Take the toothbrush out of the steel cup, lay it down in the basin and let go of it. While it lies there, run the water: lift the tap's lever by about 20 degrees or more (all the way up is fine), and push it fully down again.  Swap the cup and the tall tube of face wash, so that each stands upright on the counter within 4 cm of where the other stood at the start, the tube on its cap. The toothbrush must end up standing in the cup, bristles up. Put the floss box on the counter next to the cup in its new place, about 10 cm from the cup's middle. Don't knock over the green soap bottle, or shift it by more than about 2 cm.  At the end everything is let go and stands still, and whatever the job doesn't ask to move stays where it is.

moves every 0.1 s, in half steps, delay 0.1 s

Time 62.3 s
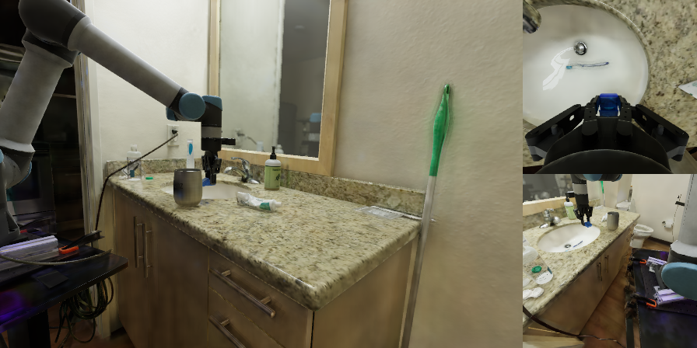C509 R457549485500600500552500415037

R589522314500602500490
R569518342500584500490
R548514382500562500490
R528510422500540500490
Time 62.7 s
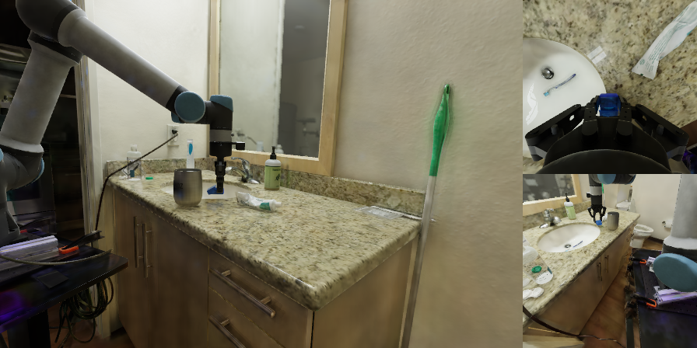C509 R469551463500600500512500401037

R514506454500524500490
R506504476500512500490
R502504488500506500490
R500502494
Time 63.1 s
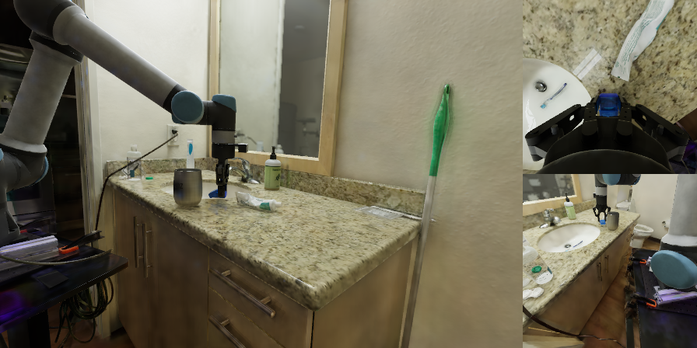C509 R472552456500600500499500400037

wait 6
R502506500
R502512500
R502518500
R502524500
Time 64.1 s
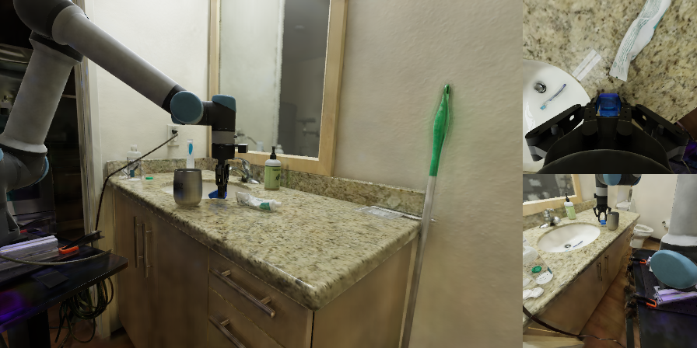C509 R472552455500600500498500400037

R502524500
R500522500
R500518500500500500517
R500514500500500500517
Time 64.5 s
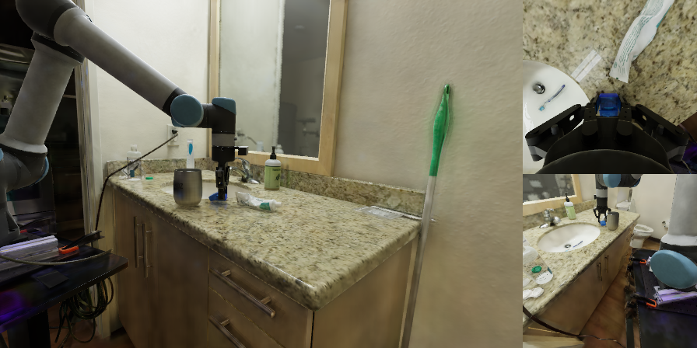C509 R472554455500600500498500400037

R500510500500500502517
R500508500500500502517
R500508500500500502517
R500506500500500502505
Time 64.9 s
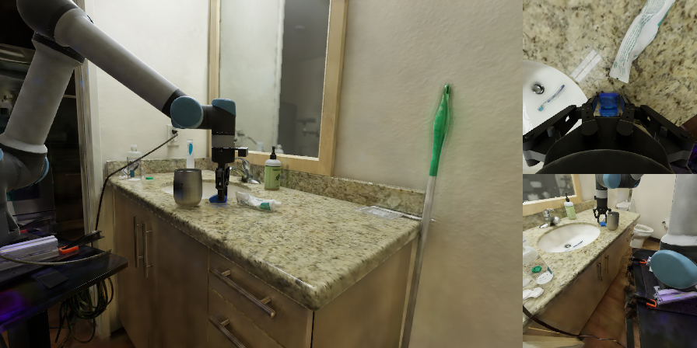C509 R472555455500600500498500400051

R500494500
R500484500
R500444502
R498408502500498498500
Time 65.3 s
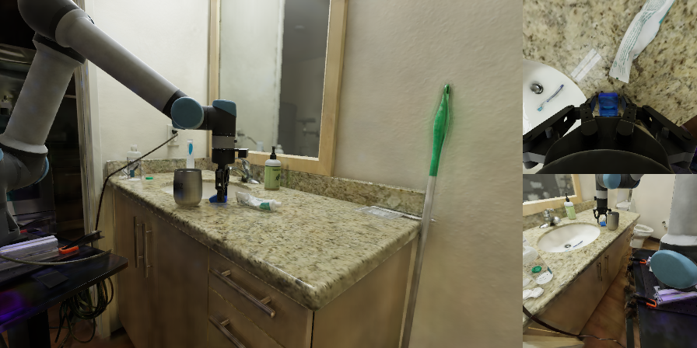C509 R472556455499600500498500400054

R480380514504490498495
R462364526506480498495
R446358536508472498490
R434356544508468500490
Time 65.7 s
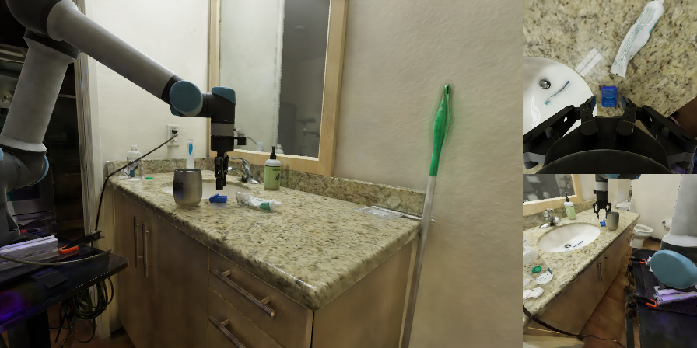C509 R470544456499600501501501400053

R428354548508466500488
R426354550510464500490
R442388538508472500493
R460420528506480498500
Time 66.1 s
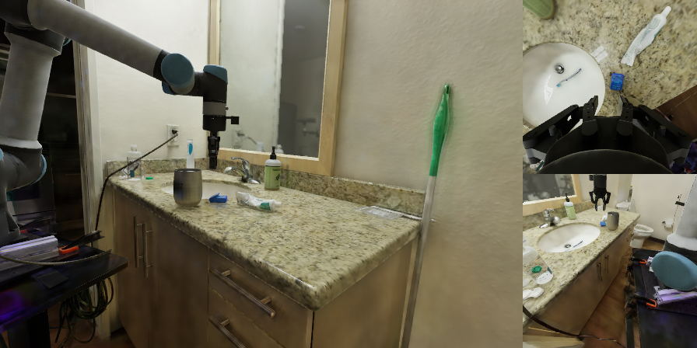C509 R462528461498600504515504401043

R476450516504488498500
R488470510502494498500
R494482506
R496486506
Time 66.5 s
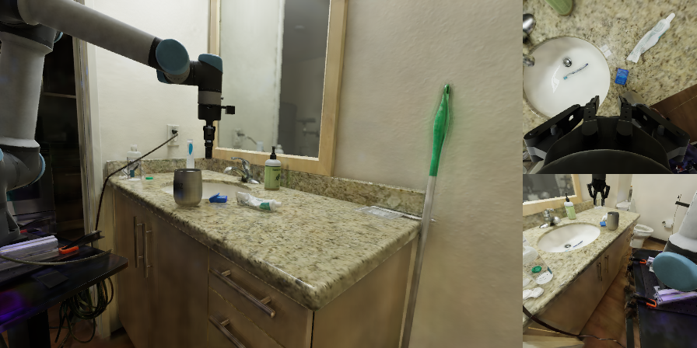C509 R458522463498600505521506402039

R498490504
R498494504
hold
hold
